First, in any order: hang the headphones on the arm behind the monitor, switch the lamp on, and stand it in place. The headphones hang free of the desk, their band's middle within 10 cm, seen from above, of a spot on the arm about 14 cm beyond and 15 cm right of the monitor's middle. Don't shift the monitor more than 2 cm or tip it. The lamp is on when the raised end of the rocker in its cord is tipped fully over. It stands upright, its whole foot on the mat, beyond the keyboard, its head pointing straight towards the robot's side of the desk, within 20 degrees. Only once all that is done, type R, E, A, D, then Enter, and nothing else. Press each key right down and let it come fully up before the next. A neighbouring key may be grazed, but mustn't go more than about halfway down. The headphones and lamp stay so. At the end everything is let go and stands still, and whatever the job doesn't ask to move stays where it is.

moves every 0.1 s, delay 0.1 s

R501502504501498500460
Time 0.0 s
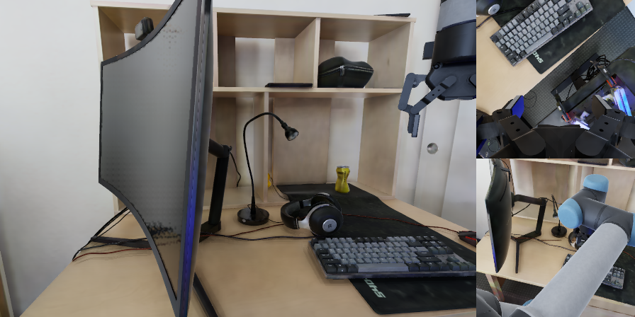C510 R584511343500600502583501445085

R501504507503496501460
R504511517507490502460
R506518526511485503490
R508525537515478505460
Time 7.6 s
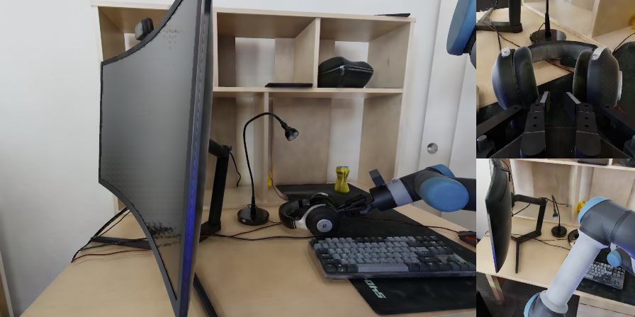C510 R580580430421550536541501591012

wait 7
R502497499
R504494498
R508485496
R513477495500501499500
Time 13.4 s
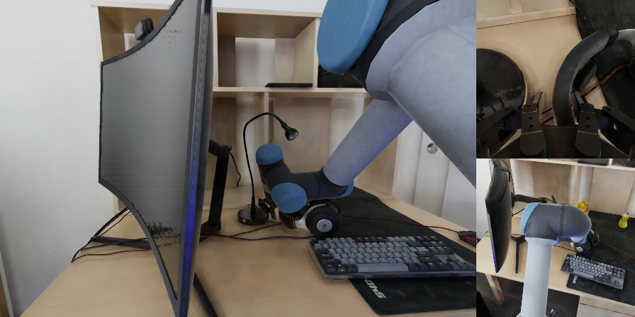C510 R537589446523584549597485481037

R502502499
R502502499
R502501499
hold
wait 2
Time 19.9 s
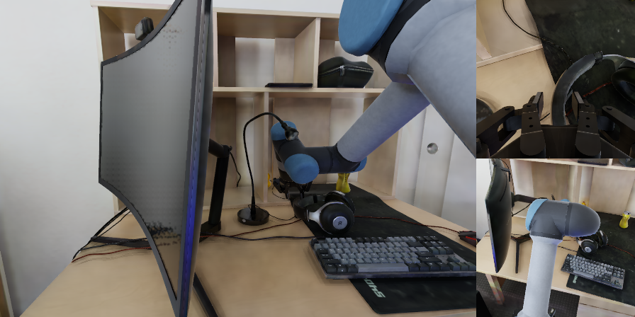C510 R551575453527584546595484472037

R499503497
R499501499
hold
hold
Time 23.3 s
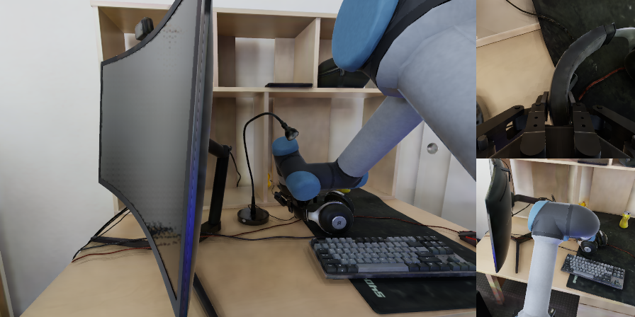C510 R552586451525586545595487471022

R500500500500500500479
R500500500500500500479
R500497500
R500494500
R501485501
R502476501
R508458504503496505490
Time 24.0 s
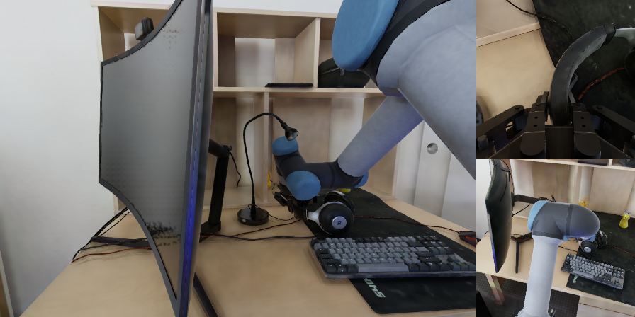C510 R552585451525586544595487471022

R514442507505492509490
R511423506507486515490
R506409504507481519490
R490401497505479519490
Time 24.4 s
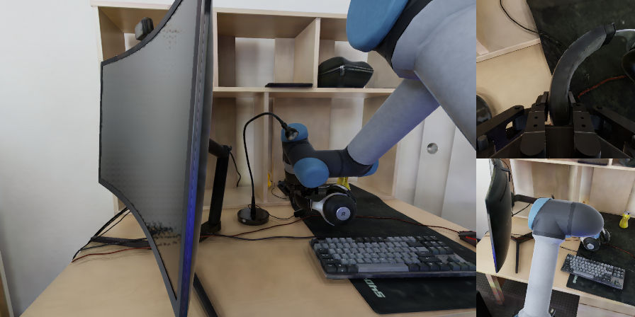C510 R554572453514586549597497478022

R475398490503478518490
R463397485500478517490
R455398481499478516490
R451398480498478515490
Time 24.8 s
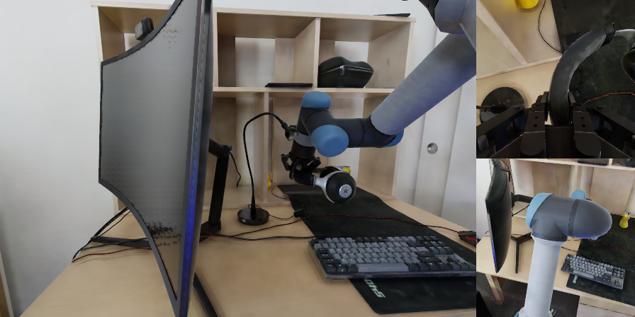C510 R548549451492586550599512496022

R449397479498479515490
R449397479498479515490
R448396479498479515490
R448396478498478515490
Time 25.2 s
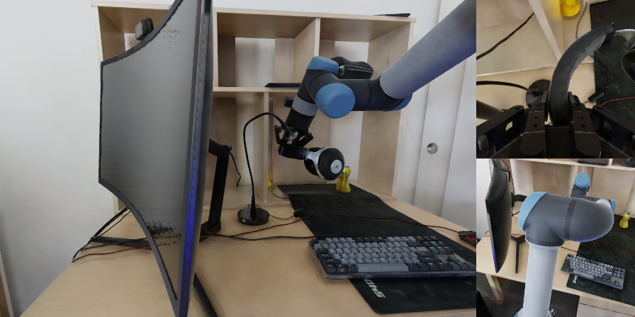C510 R536526446472585544596525513022

R448396478498478515490
R447396477498478515490
R447396477498478515490
R446395477498478515490
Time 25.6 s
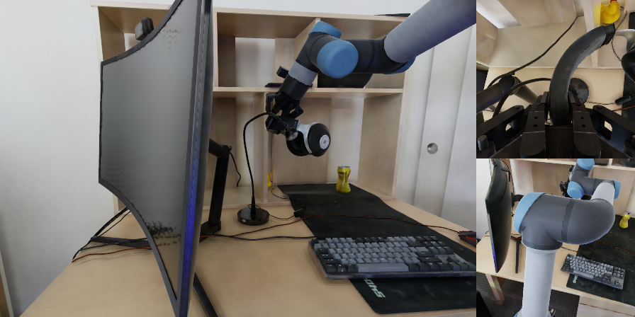C510 R524503442454582535588537528022

R446395476498478515490
R444397476497478515490
R443400475497479516490
R432415474495480517490
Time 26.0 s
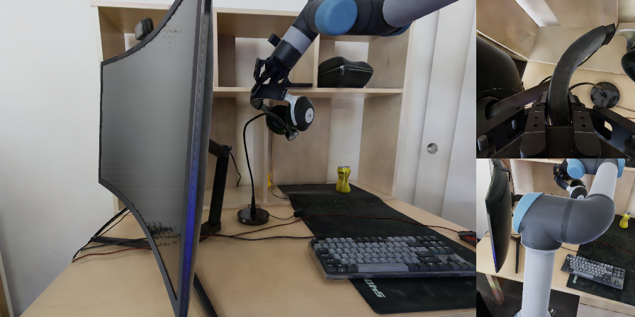C510 R509476436437575522575550544022

R422428472494481519490
R411445470493483521490
R403458469492484522490
R398468469491485523490
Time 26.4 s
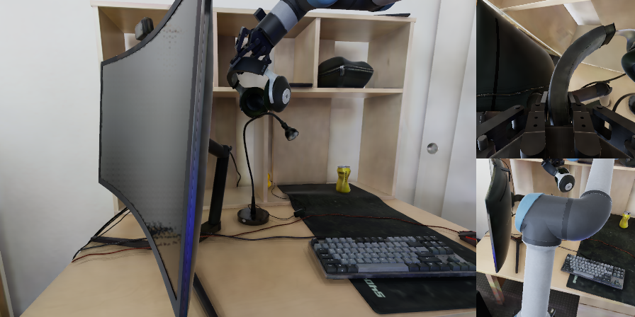C510 R492462431425565510561562550022

R395475469490485524490
R417498476488484524490
R440520483486483525490
R469538492486483522490
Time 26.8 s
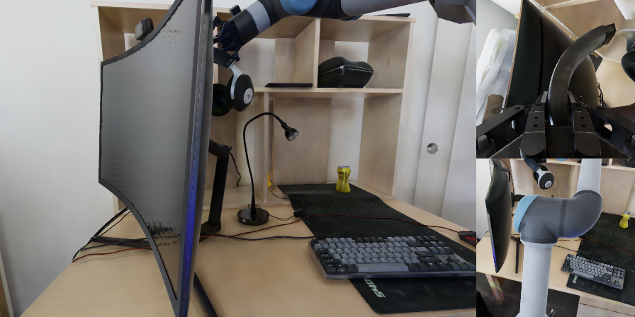C510 R470459424413549494540577550022

R492549499487485519490
R505549503489488516490
R512546505490490513490
R512536505493493510490
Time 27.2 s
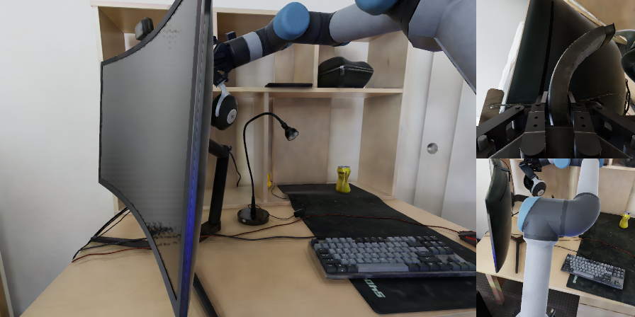C510 R468471424409534478522587545021

R510527504495495507490
R507516503497497504490
R504509502498498503490
R502504501
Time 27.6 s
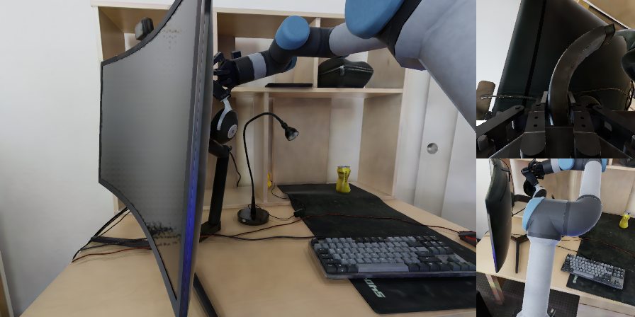C510 R470477425408528473515590541021

hold
hold
hold
hold
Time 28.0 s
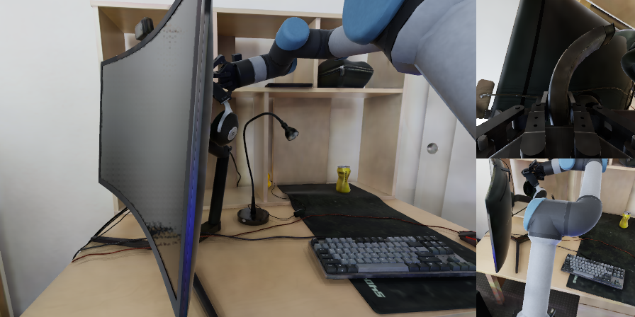C510 R470478425408527472514590541021

hold
hold
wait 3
R497494499501501498490
R495489497502503496490
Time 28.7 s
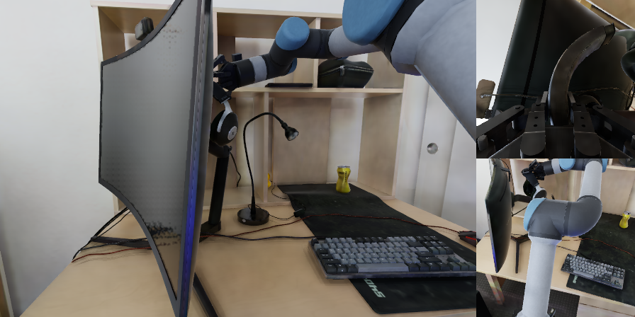C510 R470477425408527472514590541021

R486473493504506492490
R479458488506509487490
R478444486508513482490
R480435485510517477490
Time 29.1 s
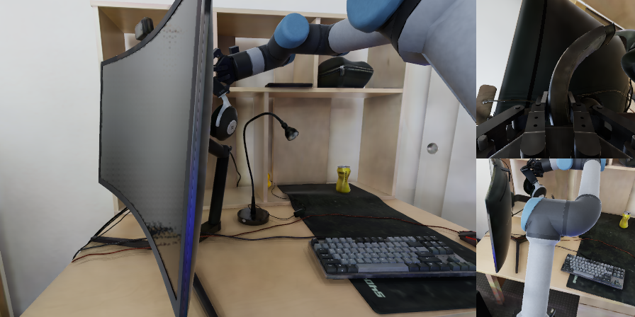C510 R467471424409535478523587543021

R511447494510519473490
R541461504509521470490
R567482512508521470490
R584499517507521469490
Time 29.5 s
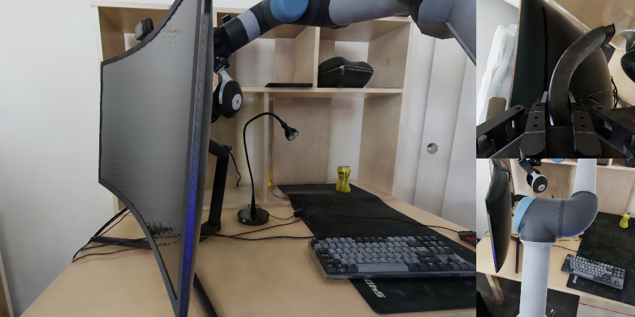C510 R470461424418556495549576544021

R586523518507519472490
R583544518507517475490
R578560517506516478490
R574570516506515480490
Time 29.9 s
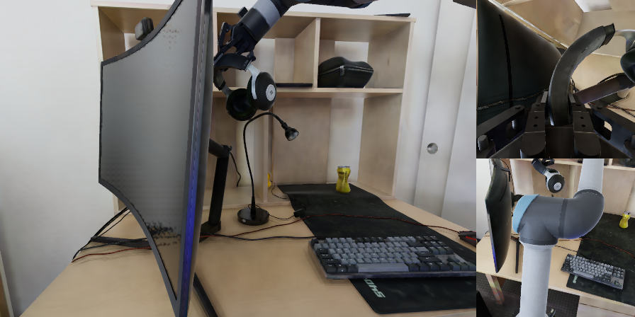C510 R490467429433573510571560538021

R572576515506514481490
R571578515506514481490
R570579515506514481490
R570579515506514481490
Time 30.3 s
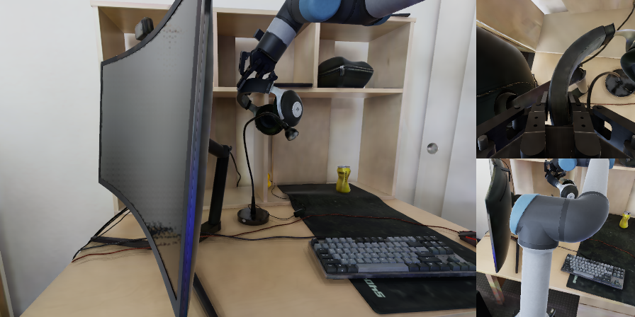C510 R507486433447582521583546531021

R570580514506513481490
R570580514506513481490
R570579514506513482490
R570579515506514482490
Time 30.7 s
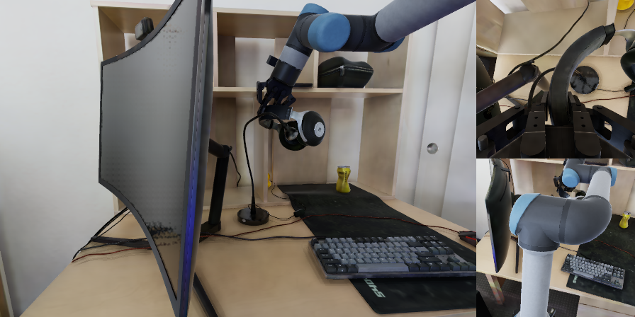C510 R524506437463588530592530524021

R570579515506514482490
R570579515506514481490
R570581515506514481490
R570582515506513481490
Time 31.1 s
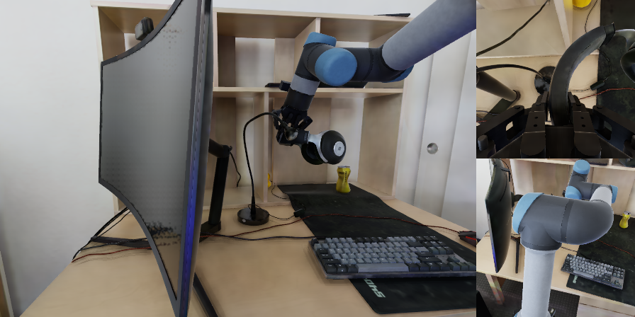C510 R540525441481590538598515514021

R570582514506513481490
R570583514506513481490
R570583514506514481490
R570583514505514482490
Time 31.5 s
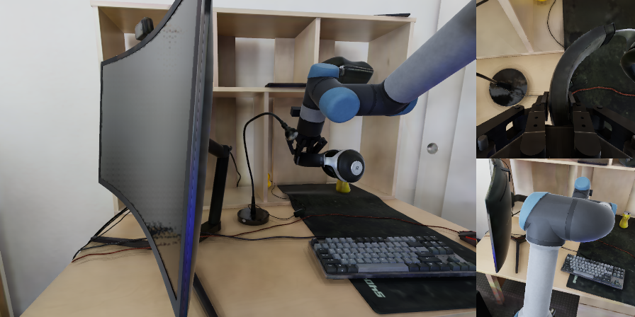C510 R557544445499590544600499504021

R567585510506513481490
R564587506506513481490
R554583501505510482490
R544579497504508484490
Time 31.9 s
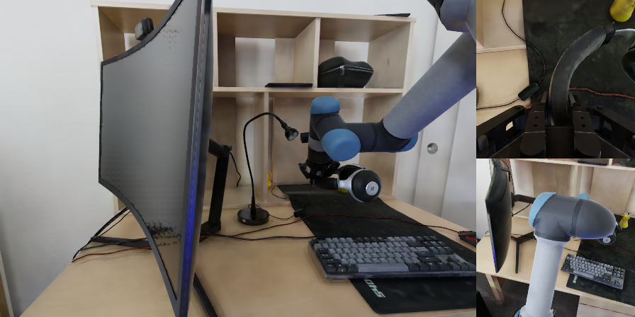C510 R572564448518586548598484492021

R530567495503506488490
R519557495502504492490
R511546495501502495490
R506539496
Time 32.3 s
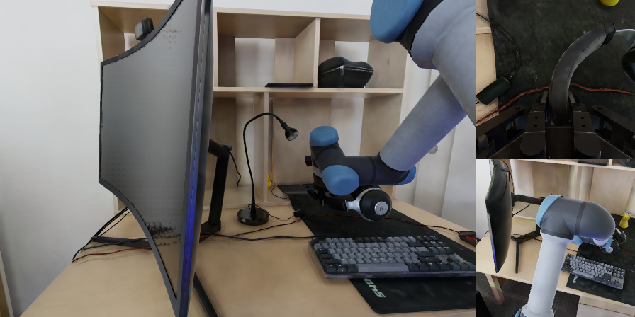C510 R579579448528583549596475487021

R503531496
R502524497
R501517497
R501513497
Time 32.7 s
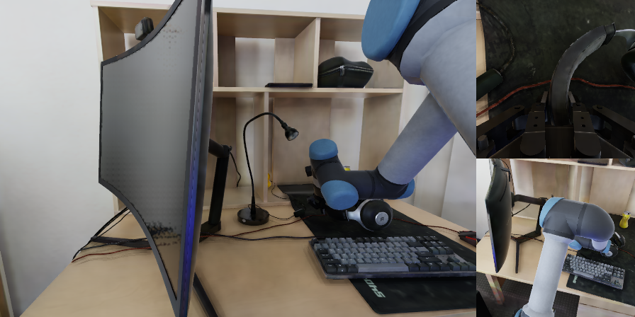C510 R580586447529582549596474487021

R501509497
R501506497
R501504498
R501503498
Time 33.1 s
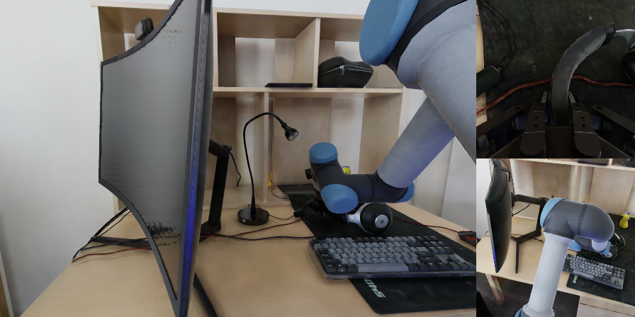C510 R580588447529582549596474487021

R501503498
R500502498
R500501498
hold
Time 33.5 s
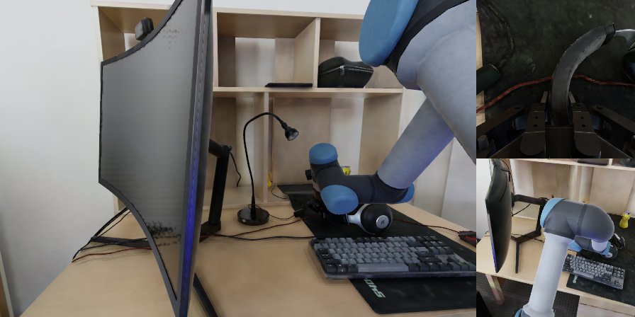C510 R580588447529582549596474487021

hold
hold
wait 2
R499499501500500501516
R499499501500500501516
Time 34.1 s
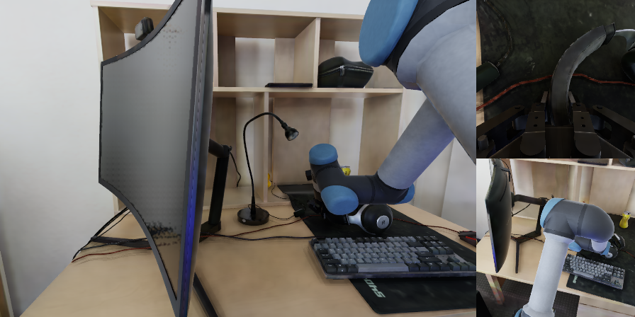C510 R580588447529582549596474487021

R499499501500500500516
R500499501500500500516
R500499501500500500515
R500498501
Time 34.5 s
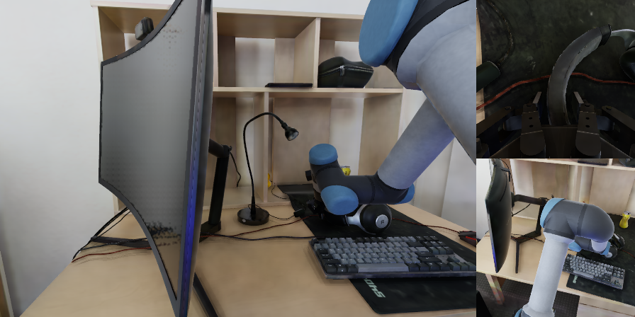C510 R580589446529583548596474487037

R500498501
R500498501
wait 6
R499497500
R498494501
R496483502
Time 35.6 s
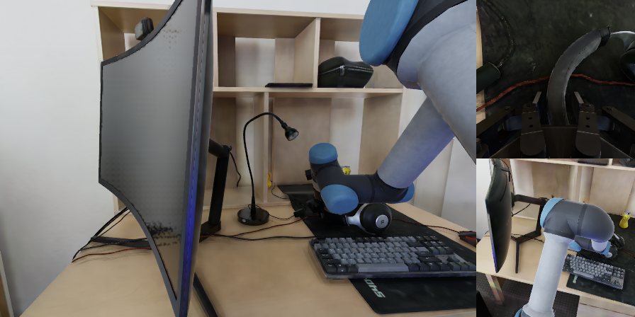C510 R580588447529583548596474487037

R493474503
R490463504
R488455504
R497451501501494502500
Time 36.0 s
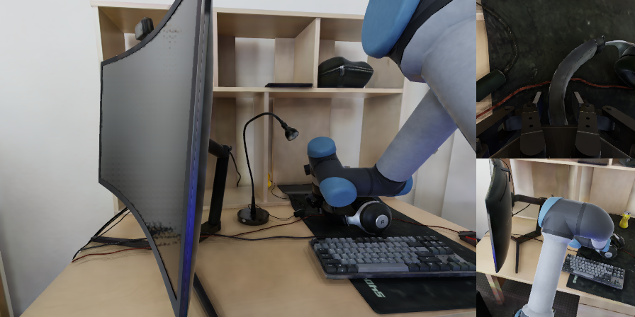C510 R578580448529583549596474487037

R508451498503488505500
R524456492505480508500
R539463487506473511500
R549468483507468512500
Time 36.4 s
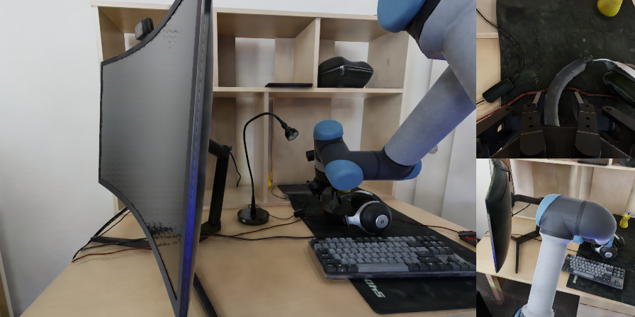C510 R581570447519582553598479498037

R555471481508465513500
R558472479509463514500
R559473479509463514500
R560473478510463514500
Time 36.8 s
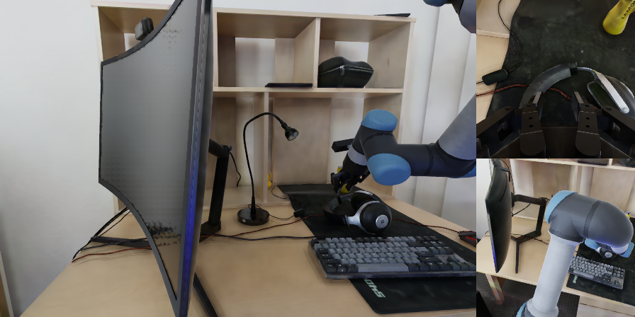C510 R594563443493580560596489526037

R560473478510463514500
R560477477510463515500
R560481478509463515500
R558495479510463515500
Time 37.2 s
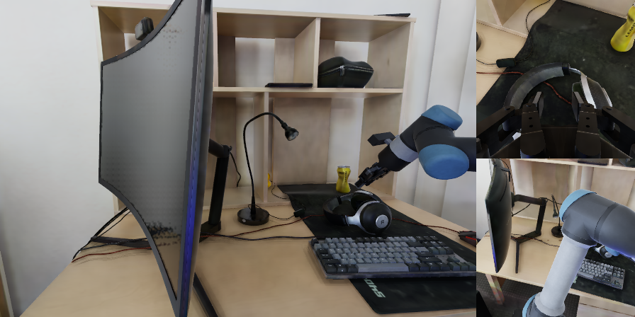C510 R608557438464573558584497555037

R558508480510463515500
R555518482510465515500
R553526483510466515500
R548527485509470514500
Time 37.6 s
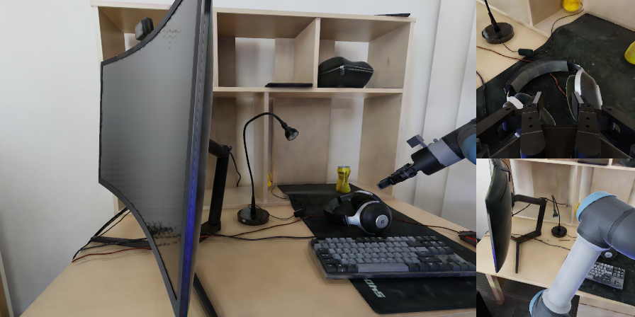C510 R621559433439563548563501578037

R543526486508472512500
R536523488506477511500
R530521490505480509500
R523516492504485507500
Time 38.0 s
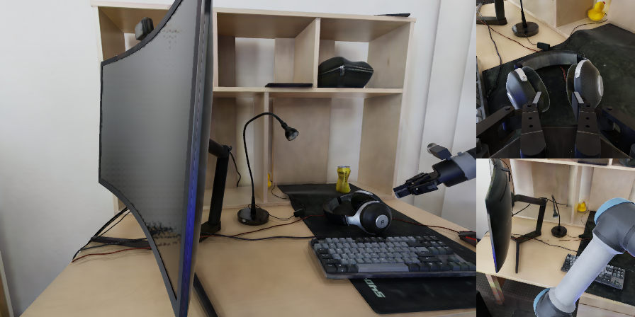C510 R631564430424554536543500590037

R517513494503489505500
R511510495501494503500
R507508497500497502500
R504506498
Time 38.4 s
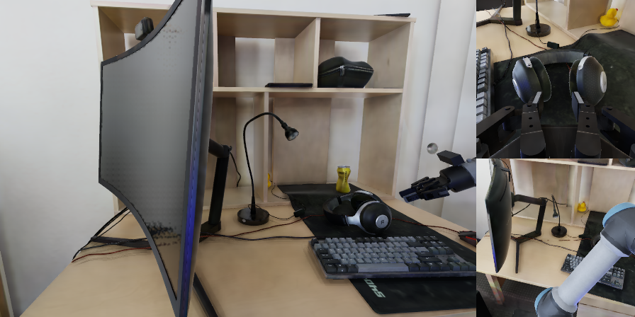C510 R634566429419550531535499594037

R503505498
R502505499
R502505499
R502505499
